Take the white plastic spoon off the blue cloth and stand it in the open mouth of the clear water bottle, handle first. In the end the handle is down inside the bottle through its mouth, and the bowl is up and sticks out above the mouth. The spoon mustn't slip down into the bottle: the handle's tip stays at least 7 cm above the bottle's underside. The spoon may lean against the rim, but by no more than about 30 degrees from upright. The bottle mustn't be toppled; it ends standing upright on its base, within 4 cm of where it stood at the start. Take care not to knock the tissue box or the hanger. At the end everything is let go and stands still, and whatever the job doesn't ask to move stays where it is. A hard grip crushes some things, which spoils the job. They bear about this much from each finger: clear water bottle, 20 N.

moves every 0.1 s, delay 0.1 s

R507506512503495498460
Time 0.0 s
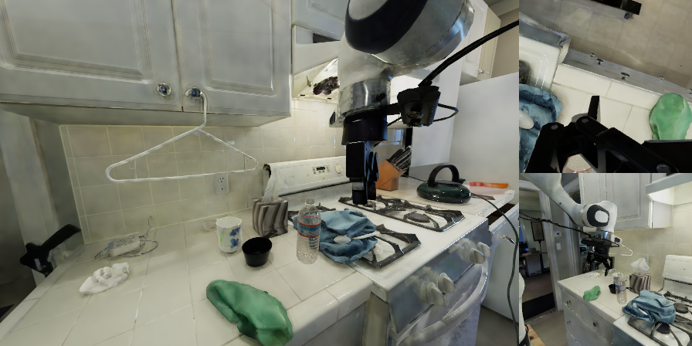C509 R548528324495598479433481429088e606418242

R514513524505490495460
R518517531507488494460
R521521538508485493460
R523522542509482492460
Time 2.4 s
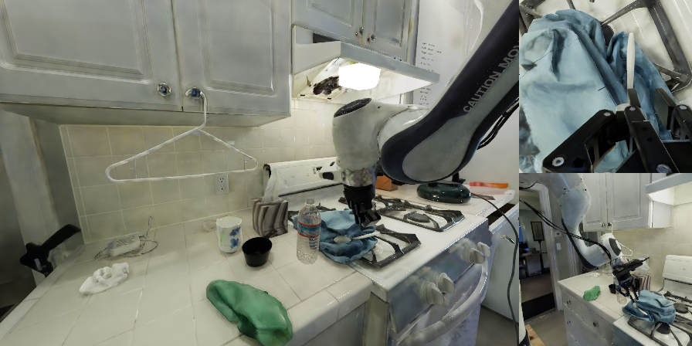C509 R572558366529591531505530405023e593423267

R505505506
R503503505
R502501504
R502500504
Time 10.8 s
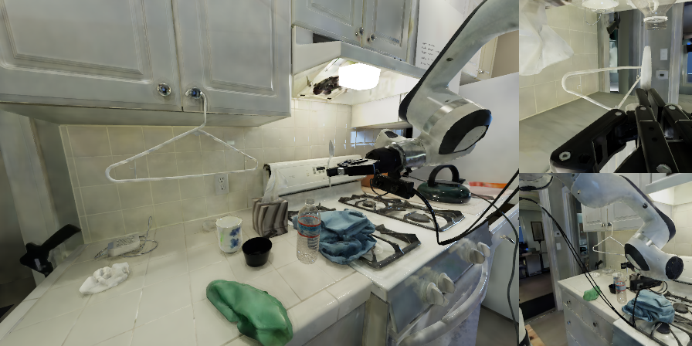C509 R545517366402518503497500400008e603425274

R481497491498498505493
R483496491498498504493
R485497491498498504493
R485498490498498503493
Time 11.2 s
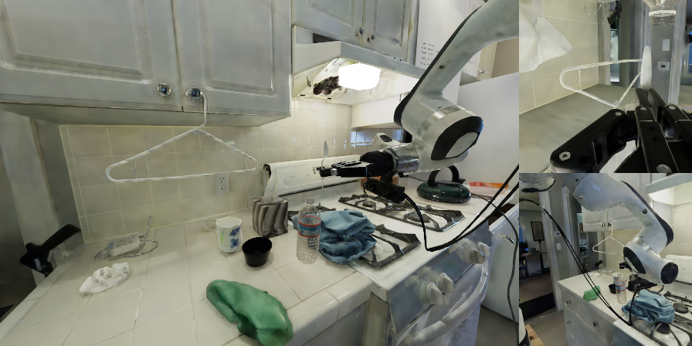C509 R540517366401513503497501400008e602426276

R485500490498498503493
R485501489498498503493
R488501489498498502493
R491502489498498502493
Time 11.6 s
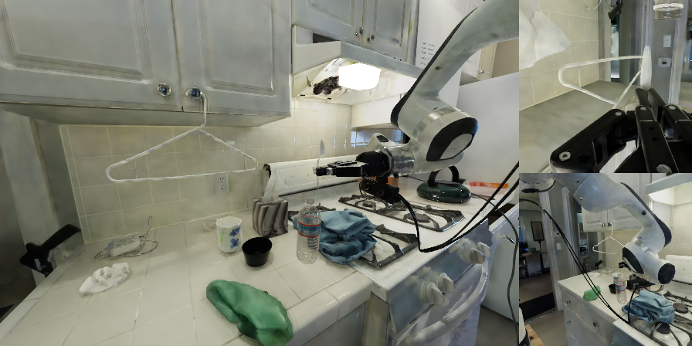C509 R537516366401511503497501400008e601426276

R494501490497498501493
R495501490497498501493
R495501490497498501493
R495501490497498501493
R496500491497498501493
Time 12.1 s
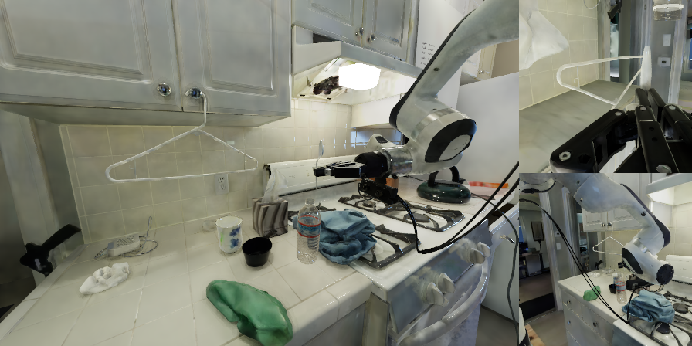C509 R536517366401510503497501400008e601426277

R498499493
R500499497
R502499499
R502499500
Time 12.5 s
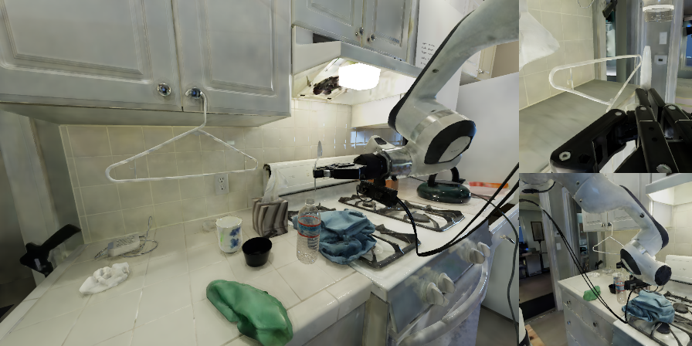C509 R535517364400510501499500400008e601426277

hold
hold
hold
hold
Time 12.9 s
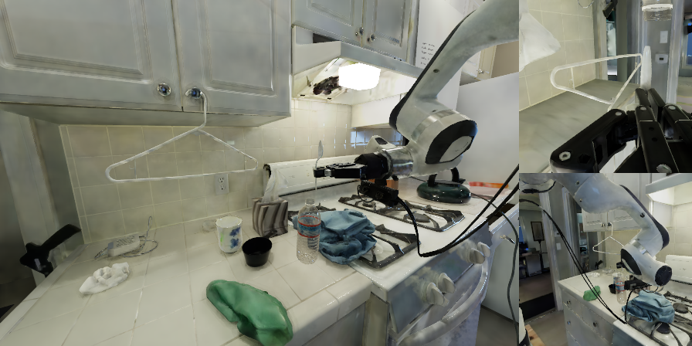C509 R535517364400509502498499400008e601426277

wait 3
R496501497
R492503495
R491503494
R490505494
R491506495
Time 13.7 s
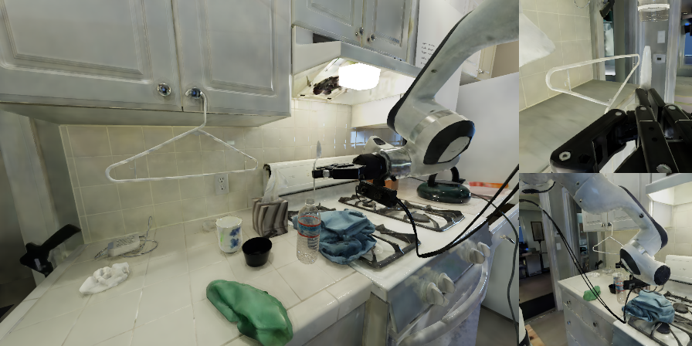C509 R533517363400509500500498400008e600426277

R492507496
R494506498
R494508500502502500493
R494509501502503500493
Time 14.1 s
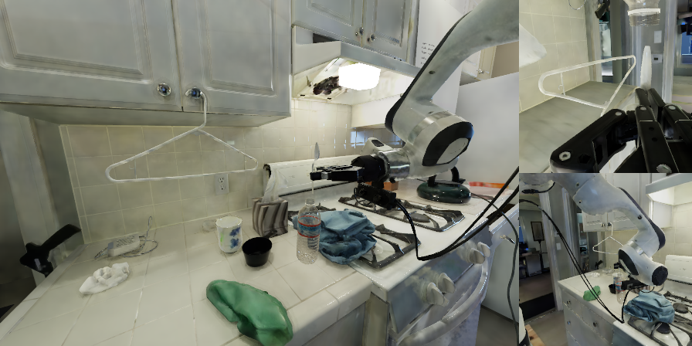C509 R532518361400509499501497400008e600426276

R494510501503503500493
R494509502503503499493
R495508503503502499493
R496508504503502499493
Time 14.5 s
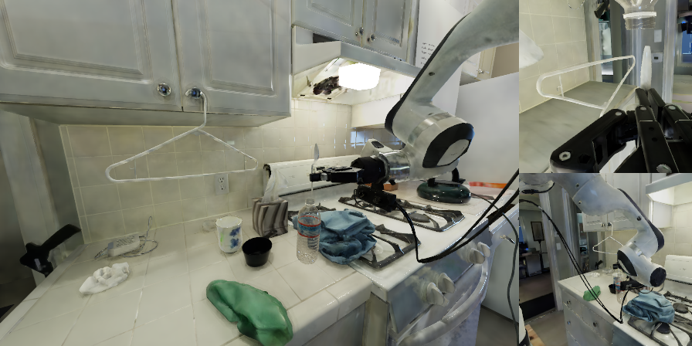C509 R531519360400509499501497400008e599426276

R496507504503503499493
R497507505503503499493
R497507504502502499493
R499505502
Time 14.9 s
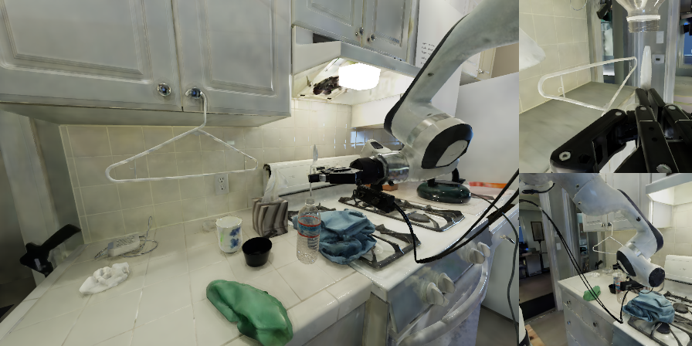C509 R530520360400509500500498400008e599426277

R500502502
R501500502
R502499501
R502499501
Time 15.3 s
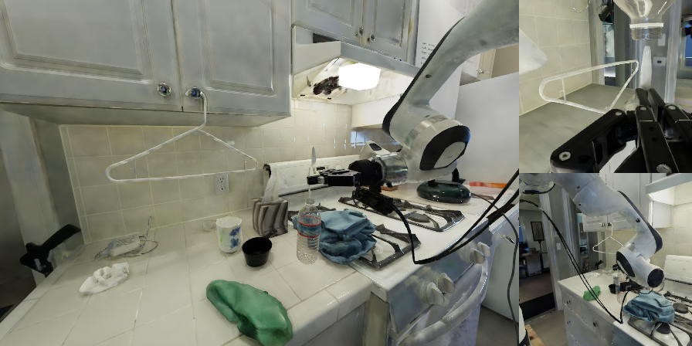C509 R530521361400510501499499400008e599426277

R502499500
hold
hold
hold
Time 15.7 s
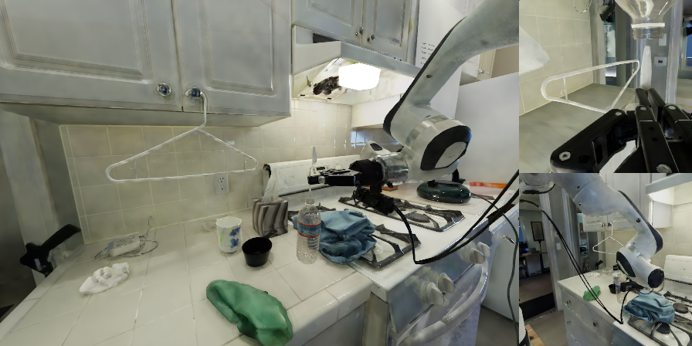C509 R530521361400510501498499400008e599426277

hold
R500500500
R500502500
R500503500
R500505500
R500506500
R500507501
R500507501
R500507501
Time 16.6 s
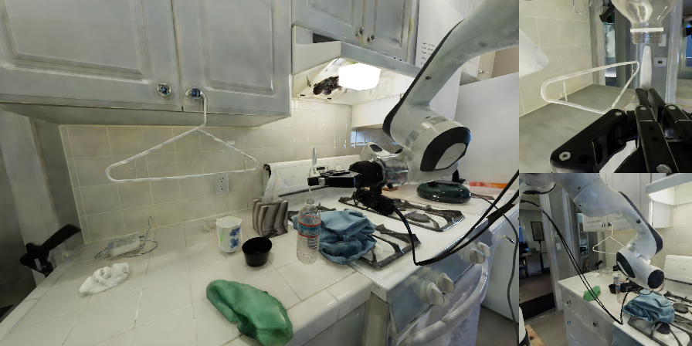C509 R530522361401510501499499400008e599427278

R500507501
R500506501
R500506502
R500506502
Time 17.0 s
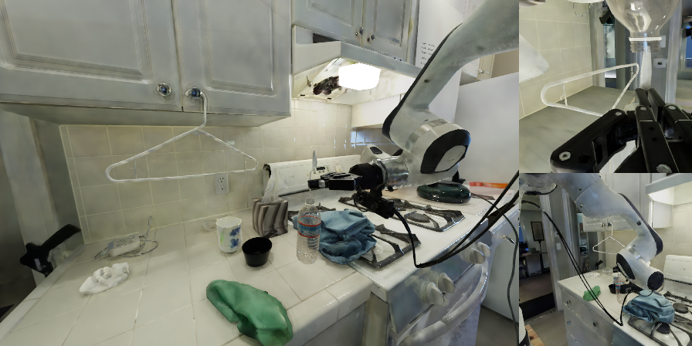C509 R530524361401510501499499400008e599427279

R500507502
R500508502
R500509503
R500510503
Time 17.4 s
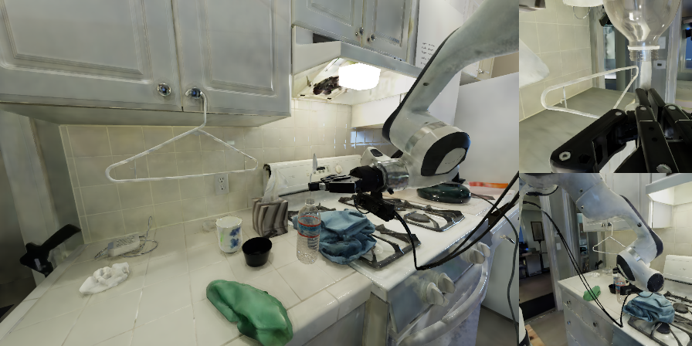C509 R531525360401511501499499400008e599428280

R500510503
R499510504
R499507504
R499507504
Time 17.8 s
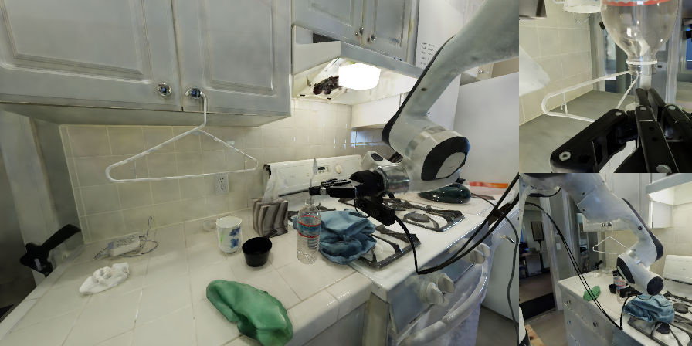C509 R531529360401511501498499400008e598429281

R499507504
R499505505
R499503505
R499500505
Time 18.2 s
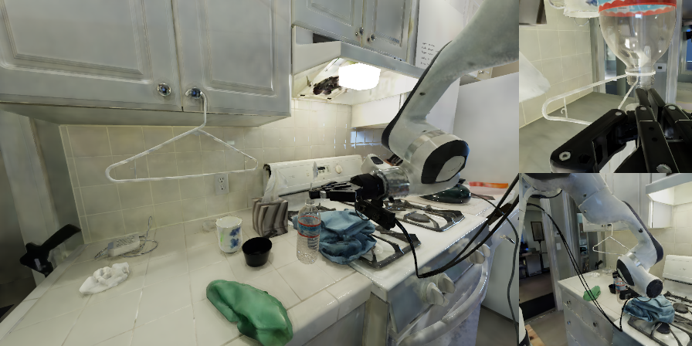C509 R531531360401511502498499400008e598429282

R499499505
R499498505
R499498504
R499499503
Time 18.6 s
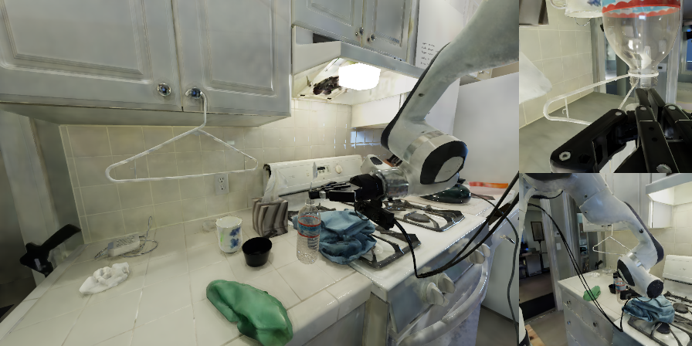C509 R531531361401511502498499400008e598430283

hold
hold
hold
hold
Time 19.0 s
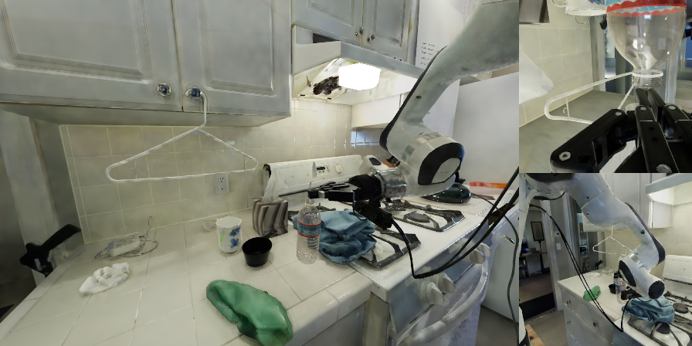C509 R530531361400510501499499400008e598430284

hold
hold
R500499499500500500540
R500499499500500500540
R500499499500500500540
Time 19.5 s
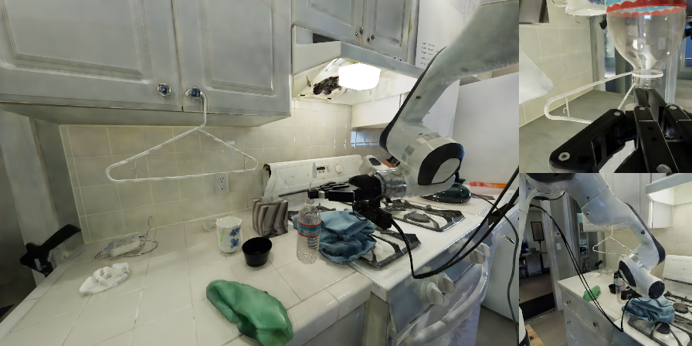C509 R530531361400510501499499400014e598431285

R500499499500500500540
R500499499500500500540
R500499499500500500539
R500499499501500500530
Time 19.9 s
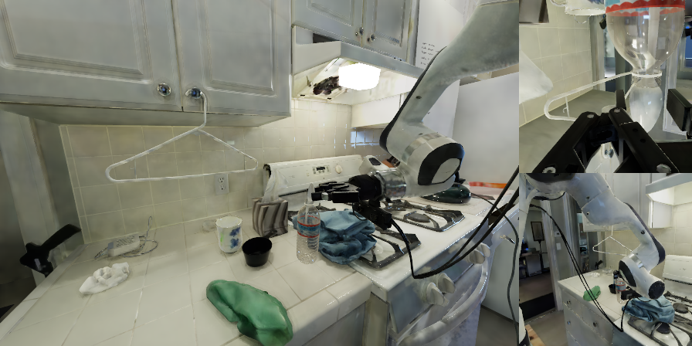C509 R530531361400509501499499400050e598431285

R501500499501500500520
R501500499500500500511
hold
hold
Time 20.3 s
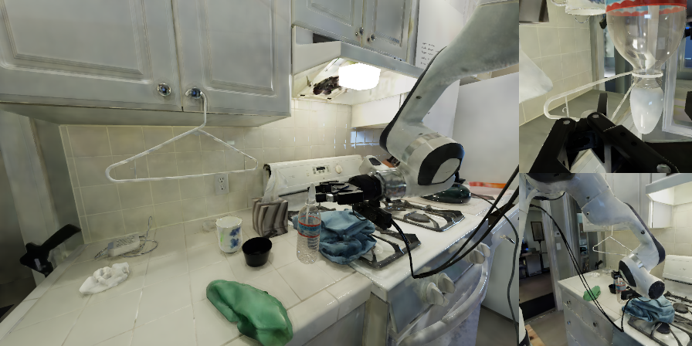C509 R530531361400509501499499400075e598431285

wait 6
R510497499
R520495499
R532490498
R538488496
R538486495
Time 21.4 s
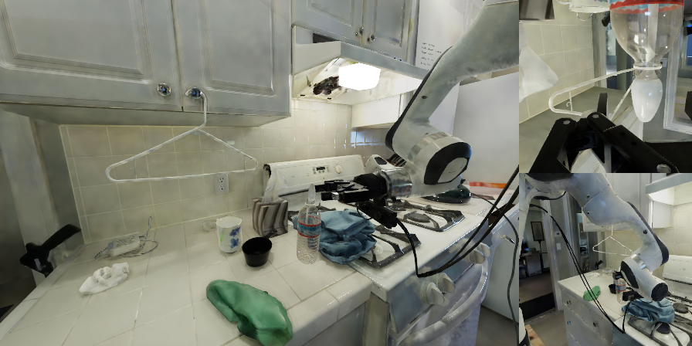C509 R536530362400508502498500400075e599430284

R525488494
R519489494
R514490493
R513490493498498498500
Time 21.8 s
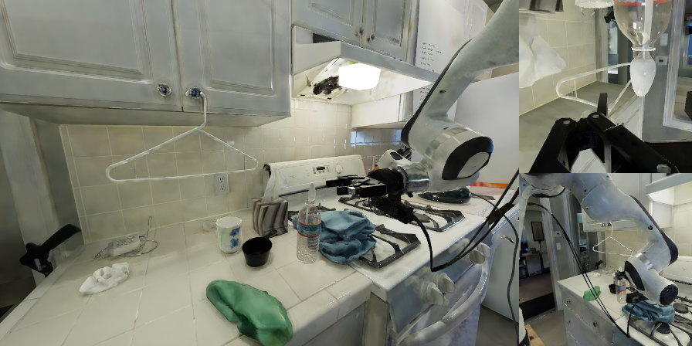C509 R545526362400508503497501400075e602429283

R513491494498499498500
R512491494
R511492494
R510493494498498498500
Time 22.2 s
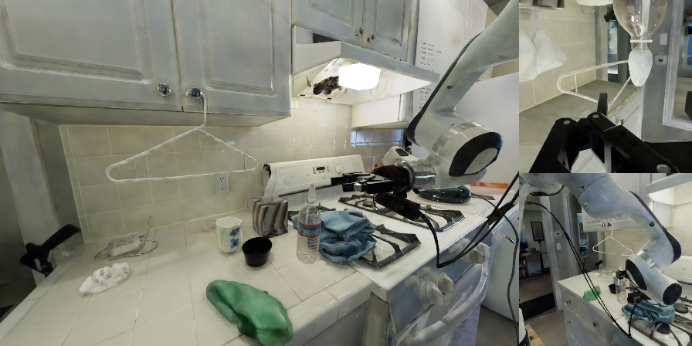C509 R548524362400508503497501400075e603428281

R510493494498498498500
R510493495498498498500
R507495496
R505496496
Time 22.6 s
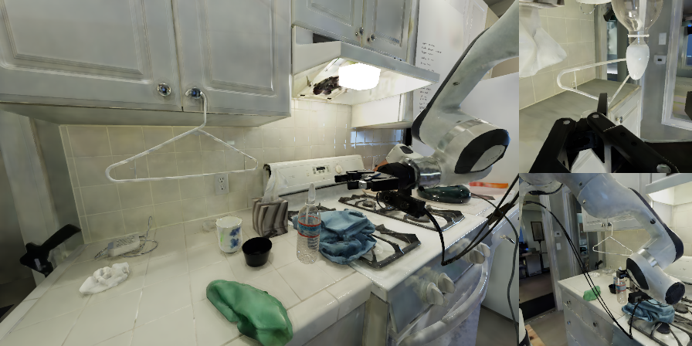C509 R551523362400508503497501400075e604428280

R503497496
R502498496
R501498496
R501498496
R501498497
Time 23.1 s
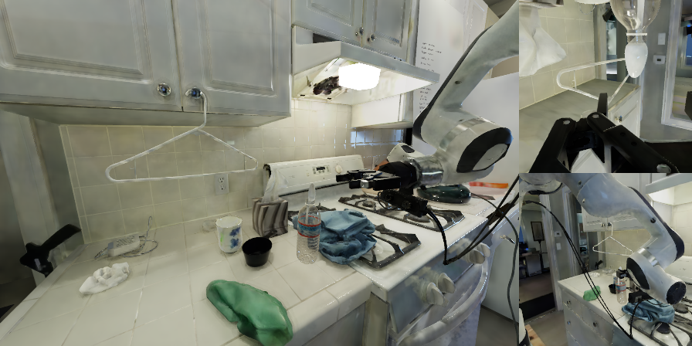C509 R551522361400509502498501400075e605428280

R501498499
hold
hold
hold
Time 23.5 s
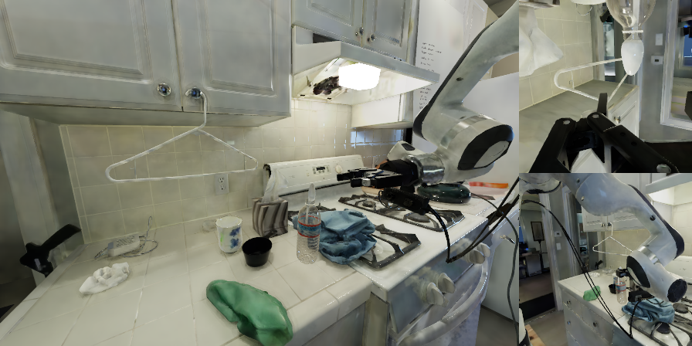C509 R552521360400510501499499400075e605427279

R500502501
R500502501
R500502501
R500502501
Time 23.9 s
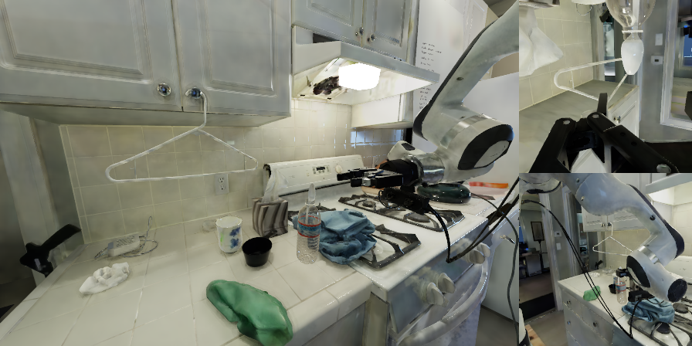C509 R552521360400510501499499400075e605427279

R500502501
R500502501
R500502501
R500502501
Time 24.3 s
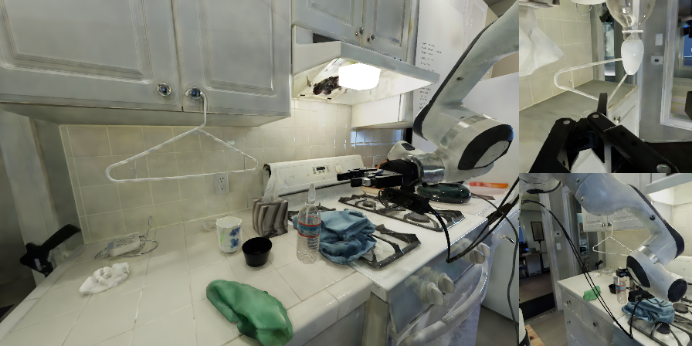C509 R552521360400510501499499400075e605427279

R500502501
R500502501
R500502501
R500502500
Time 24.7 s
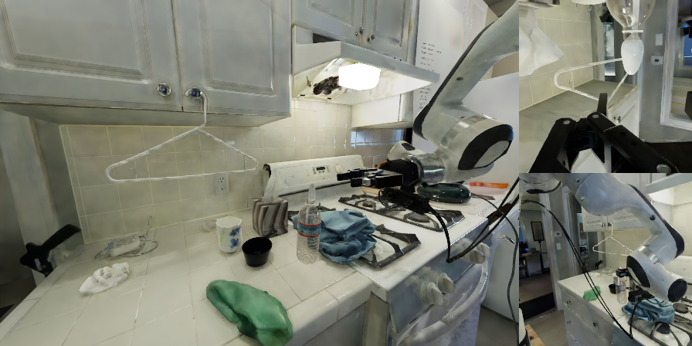C509 R552521360400510501499499400075e605427279

R500502500
R499502500
done
